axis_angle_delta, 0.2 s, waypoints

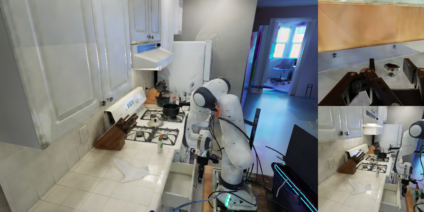R 165 -114 -104, 2 41 -91, -3 91 41, 48. Camera 174 876 816, 25 -90 -37, -96 -27 0

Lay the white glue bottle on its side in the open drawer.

position: 0.4 -0.5 3.1; rotation: 0.60 -0.47 -0.65 3.1; gripper: 4.8
